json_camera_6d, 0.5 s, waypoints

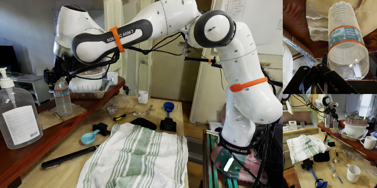R -374 -36 623, -46 72 52, -44 32 -84, 69. Camera 519, 4 -93 -38
{"arm": {"position": [-0.374, -0.036, 0.623], "rotation": [0.772, 0.614, -0.167, -0.440, 0.325, -0.837], "gripper": 0.069}}

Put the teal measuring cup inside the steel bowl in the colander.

{"arm": {"position": [-0.372, -0.036, 0.624], "rotation": [0.772, 0.613, -0.168, -0.440, 0.325, -0.837], "gripper": 0.088}}
